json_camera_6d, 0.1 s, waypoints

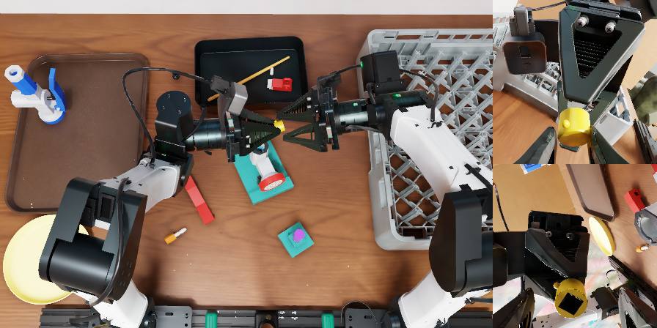R 74 -69 762, -96 12 26, 28 64 71, 53. L 47 -65 763, 99 -10 10, 14 63 -76, 19. Camera 898, 0 -34 -94
{"right": {"position": [0.074, -0.069, 0.762], "rotation": [0.081, -0.755, 0.651, 0.277, 0.645, 0.712], "gripper": 0.053}, "left": {"position": [0.047, -0.065, 0.763], "rotation": [-0.013, -0.770, -0.638, 0.138, 0.631, -0.764], "gripper": 0.019}}

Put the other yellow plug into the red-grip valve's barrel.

{"right": {"position": [0.074, -0.069, 0.761], "rotation": [0.081, -0.750, 0.656, 0.271, 0.650, 0.710], "gripper": 0.036}, "left": {"position": [0.047, -0.066, 0.763], "rotation": [-0.012, -0.765, -0.644, 0.131, 0.638, -0.759], "gripper": 0.013}}
